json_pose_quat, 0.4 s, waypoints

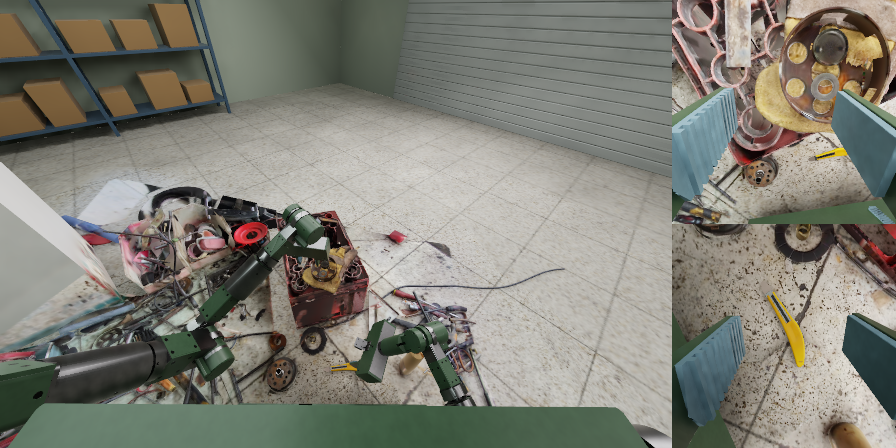R 391 -80 193, 18 38 -91, 91 -42 0, 60. L 628 88 372, 24 -5 -97, -17 -99 1, 57. Base. Camera 139 -1 1007, 73 0 -68, 0 -100 1
{"right": {"position": [0.391, -0.080, 0.193], "rotation": [0.117, -0.822, -0.527, -0.181], "gripper": 0.060}, "left": {"position": [0.628, 0.088, 0.372], "rotation": [0.013, 0.989, -0.083, 0.125], "gripper": 0.057}, "base": [0.000, 0.000, 0.000]}

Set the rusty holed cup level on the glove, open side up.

{"right": {"position": [0.392, -0.080, 0.193]}, "left": {"position": [0.585, 0.097, 0.406], "rotation": [0.009, 0.988, -0.084, 0.126], "gripper": 0.086}, "base": [0.000, 0.000, 0.001]}
